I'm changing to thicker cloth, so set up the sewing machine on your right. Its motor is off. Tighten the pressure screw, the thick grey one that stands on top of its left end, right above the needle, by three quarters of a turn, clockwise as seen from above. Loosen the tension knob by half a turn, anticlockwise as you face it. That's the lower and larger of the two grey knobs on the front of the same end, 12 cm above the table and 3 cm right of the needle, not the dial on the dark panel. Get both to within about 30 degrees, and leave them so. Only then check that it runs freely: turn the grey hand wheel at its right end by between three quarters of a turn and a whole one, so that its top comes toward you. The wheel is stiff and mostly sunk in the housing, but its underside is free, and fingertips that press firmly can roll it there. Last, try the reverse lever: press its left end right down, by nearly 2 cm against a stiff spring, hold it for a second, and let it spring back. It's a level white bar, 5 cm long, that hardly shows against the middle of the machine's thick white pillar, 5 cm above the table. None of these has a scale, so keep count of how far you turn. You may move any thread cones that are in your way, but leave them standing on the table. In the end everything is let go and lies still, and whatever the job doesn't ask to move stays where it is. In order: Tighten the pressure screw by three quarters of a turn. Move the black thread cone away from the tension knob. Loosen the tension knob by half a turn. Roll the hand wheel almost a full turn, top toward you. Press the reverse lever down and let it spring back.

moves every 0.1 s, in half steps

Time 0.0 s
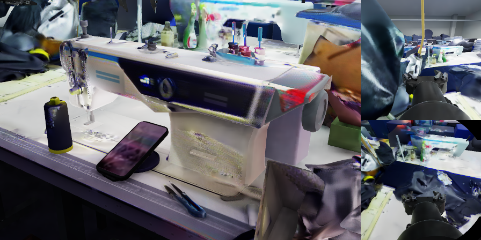C523 R476542561518582555595499470090e436447439 L369543634565528571574500433090e239550550

R493490478495484496460
R486480455491470492460
R491474446491468492470e473460475
R486476445491466492488e466450486
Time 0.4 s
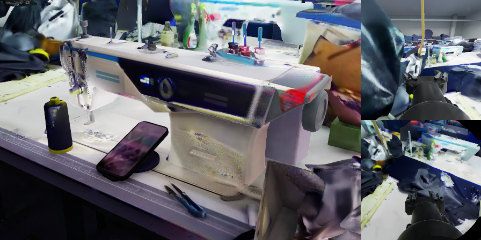C523 R473538553510584553599493492052e433443435 L369543634565528571574500433090e239550550

R490476442490466490500
R489478443491466492500
R488476446491466492500e469462489
R488476446490468490500e465458494
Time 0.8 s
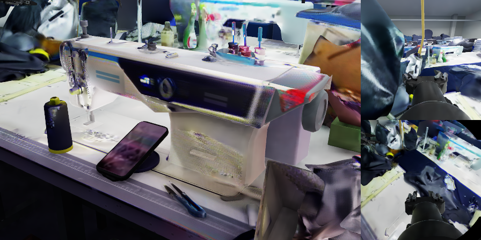C523 R470533541502587549597487519050e428436432 L369543634565528571574500433090e239550550

R492476443489468489500
R487476444491466492500
R487476447491466492500
R488478449490466490500
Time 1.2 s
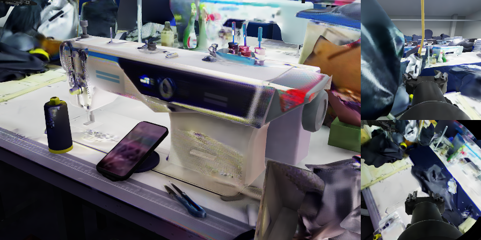C523 R467528530496591542588483544050e423431428 L369543634565528571574500433090e239550550

R488482449490466490500
R486484450491466492500
R488488451489466493500
R489492453488466491500
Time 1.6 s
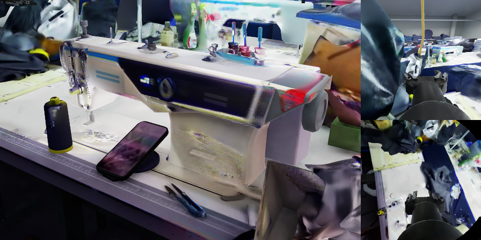C523 R464526519492594533572482567050e421429425 L369543634565528571574500433090e239550550

R490496455490466490500
R489498456491466492500
R487500454491466492500
R489500456491466492500
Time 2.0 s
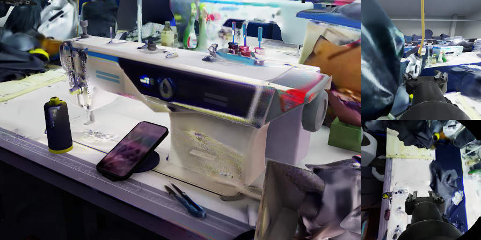C523 R462525510491597524551483584050e418428423 L369543634565528571574500433090e239550550

R486500455491464492500e482484496
R486500455490464490500e478482497
R489500453488466491500
R487500454489466493500
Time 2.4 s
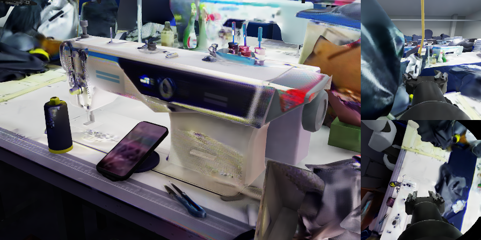C523 R459525501492599515526487596050e415425421 L369543634565528571574500433090e239550550

R489502456491466492500
R486502455491466492500e477486487
R485502458489468493500e479486489
R489500466491474492500
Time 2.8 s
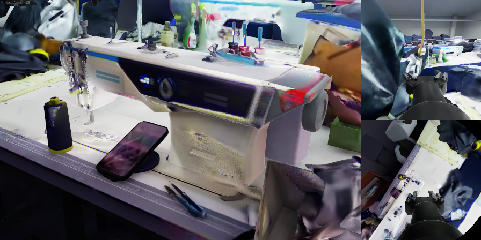C523 R457525492496600506501494600050e412424418 L369543634565528571574500433090e239550550

R490500475494480495500
R493500485497488500500
R496502485497490500500
R498502484498488497500
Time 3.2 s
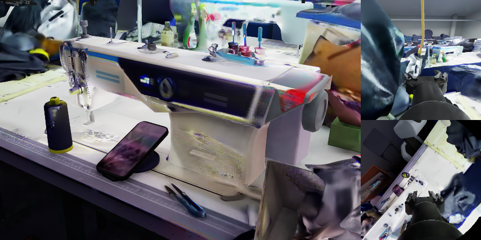C523 R456525489498600503491496600050e411424415 L369543634565528571574500433090e239550550

R495500484498488497500
R495500486498490497500
R495500486496490498500
R495502486496488498500
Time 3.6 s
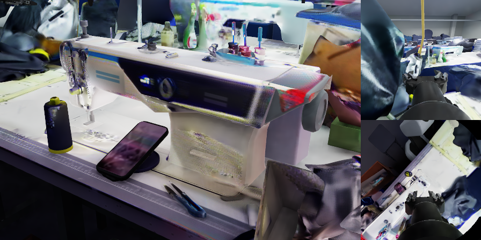C523 R455525486500600501483499598050e410424413 L369543634565528571574500433090e239550550

R498502491499492498500e506510485
Re506510488
hold
hold
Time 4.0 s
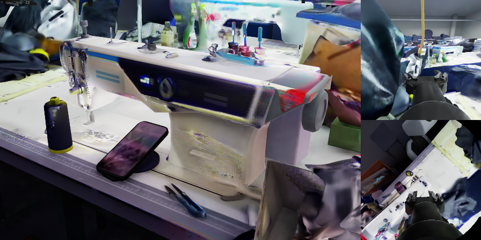C523 R455525485500600501480499598050e411425411 L369543634565528571574500433090e239550550

hold
R488516507500492500490
R475532514500484500490
R469540516498482501493
R474538512498484501500
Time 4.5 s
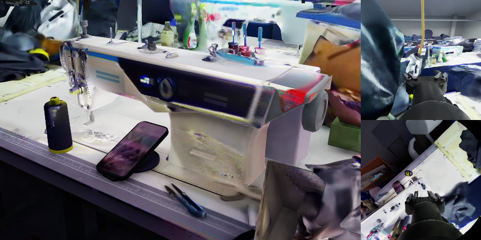C523 R451531488501600500471500596041e413427411 L369543634565528571574500433090e239550550

R483526508501488502500e524522492
R491522505501490502500e526526488
R495522504500492500500
R494520502498492501500
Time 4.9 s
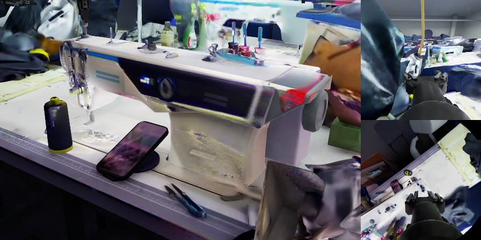C523 R450535488501600500464500593041e417431410 L369543634565528571574500433090e239550550

R494512502
R497512502e514518492
R498514501501496502500e517522489
R497518500501494502500
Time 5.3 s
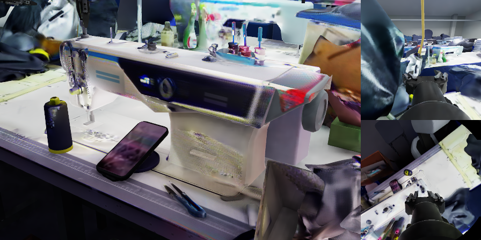C523 R450538488500600500461500592041e419433409 L369543634565528571574500433090e239550550

R498516501500494500500
R496512501
R497506502501498502460
R498504501501498502460e508512494
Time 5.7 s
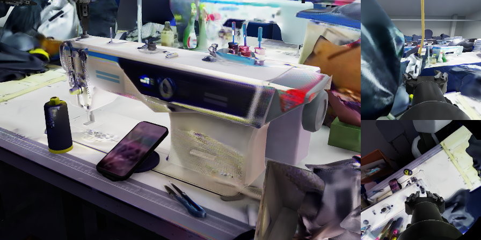C523 R450540489500600500459500591024e420435409 L369543634565528571574500433090e239550550

R500502500500500500472
R500502500500500500483
R500502500500500500483
R500502500500500500483
R500500500500544500490
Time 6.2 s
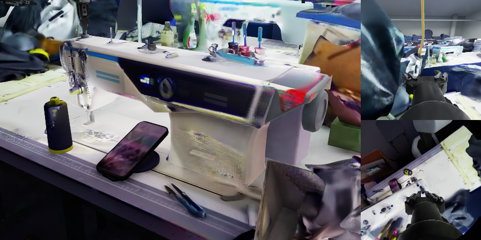C523 R450540489501600501465500594018e420434409 L369543634565528571574500433090e239550550

R500500500500590500490
R500502500500604500490
R500502500500602500490e463454541
R500500500501602502490e465458540
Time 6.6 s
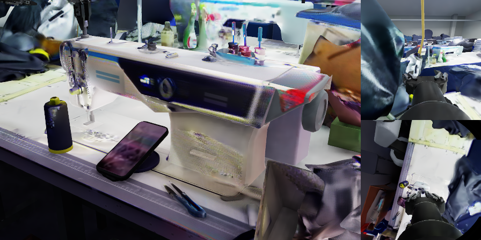C523 R450540488501600500540500592018e414426416 L369543634565528571574500433090e239550550

R500500500500602500490
R500500500500602500490
R500502500500602500490
R500502500500602500490
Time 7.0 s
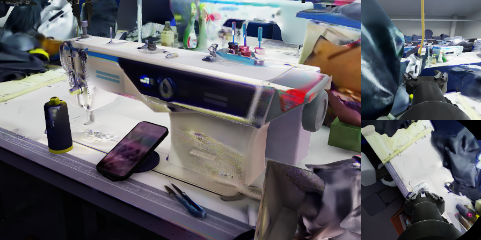C523 R450540488501600499593499536018e409421422 L369543634565528571574500433090e239550550

R500500500500600500490e441448574
R500500503502600499490e391418643
R500500500500610500490e367428694
R500500500500574500490e410462635
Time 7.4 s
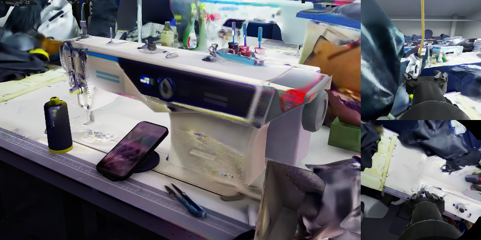C523 R449540488500600500596500474018e396412440 L369543634565528571574500433090e239550550

R502500499500538500490e455486573
R500502500500508500520
R498502501500502500520
R498500501500456500517e498500504
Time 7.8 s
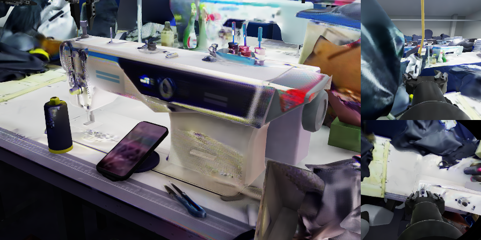C523 R450540488501600499596499471034e391410448 L369543634565528571574500433090e239550550

R497500500500410500506e512502483
R496500501500398503500
R492500506501398504500
R495498506501398502500
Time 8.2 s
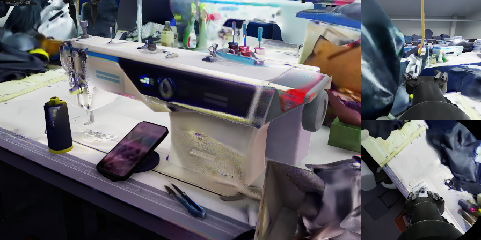C523 R450540488502600499589499545037e395411443 L369543634565528571574500433090e239550550

R494498505501398502500e530510451
R492500503501398504500e532514450
R492500506501398504500
R495498504501398502500
